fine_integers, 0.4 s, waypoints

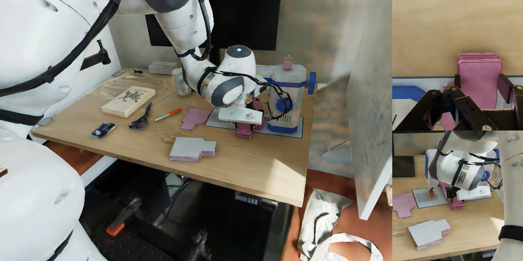R 689 -2 38, 27 6 -96, -21 98 0, 53. Camera -14 -303 610, 64 48 -60, 53 -84 -11
68893,-178,3810,-3081,28417,498,5283

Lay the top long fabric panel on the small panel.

66882,-578,19308,-3078,28406,486,3460
